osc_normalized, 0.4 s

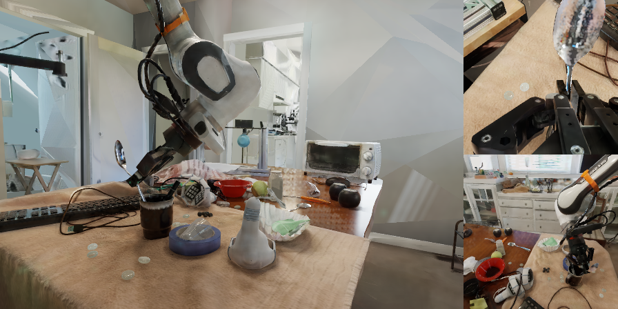R 390 157 129, -58 44 -68, 67 74 -9, 7. Camera 176 -395 244, 67 74 -9, 75 -67 3

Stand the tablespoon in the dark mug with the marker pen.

[0.003, -0.004, -0.020, 0.003, 0.004, -0.010, 1.00]
